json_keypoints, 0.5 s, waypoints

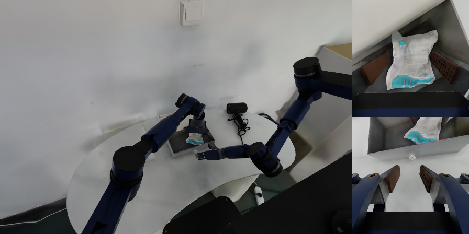R 364 -60 61, 56 19 -81, -5 -96 -26, 40. L 508 -110 29, 30 -20 -93, -55 -84 0, 74. Camera 18 237 799, 62 -29 -73, -42 -91 0
{"right": {"points": [296.9, -83.6, 158.5, 365.0, -31.5, 69.4, 362.1, -89.3, 53.5]}, "left": {"points": [472.2, -86.8, 140.5, 482.6, -149.9, 28.6, 534.1, -70.8, 28.5]}}

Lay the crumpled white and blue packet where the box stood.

{"right": {"points": [296.9, -83.7, 158.5, 365.0, -30.7, 69.5, 362.1, -90.1, 53.3]}, "left": {"points": [471.7, -86.6, 138.4, 485.9, -144.5, 26.9, 529.5, -77.6, 26.3]}}
